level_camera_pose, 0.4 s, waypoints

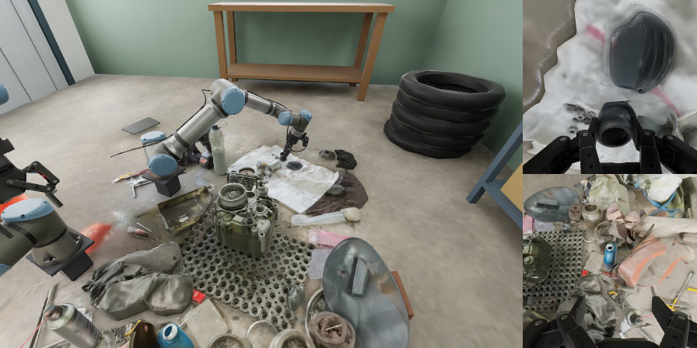R -459 379 329, 42 88 -20, -45 1 -89, 87. L 146 860 1307, -34 94 4, -13 0 -99, 46. Camera 926, 0 61 79, 100 0 0
R385595332542588480455501411087 L536715577466594504487500401046

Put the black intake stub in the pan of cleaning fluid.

L521692567469595505479499402006
